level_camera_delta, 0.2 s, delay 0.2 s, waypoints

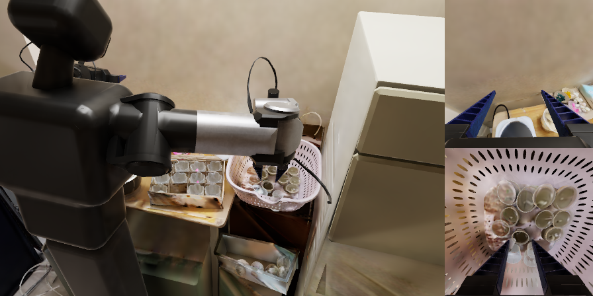R 159 804 844, 2 100 7, 99 0 -16, 50. L -422 570 1183, 41 30 86, 91 -2 -42, 103. Camera 840, 0 62 78, 100 0 0

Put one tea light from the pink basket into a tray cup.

R500515497499500500501
